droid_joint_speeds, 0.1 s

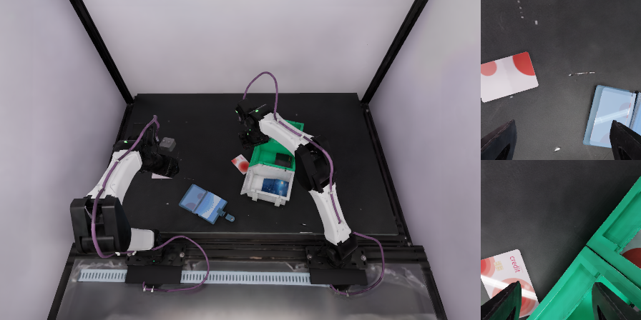R joints 35 133 115 -58 5 13, 426 -22 80, 25 8 -96, 37 -93 2, 48. L joints 3 78 55 -51 11 16, 281 284 126, 29 -18 -94, -28 -96 10, 66. Camera -182 -3 965, 51 3 -86, 2 -100 -2

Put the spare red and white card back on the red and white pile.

[0.16, 0.03, 0.06, 0.00, -0.07, -0.22, 0.38, 0.00, 0.00, 0.00, 0.00, 0.00, 0.00, 0.24]
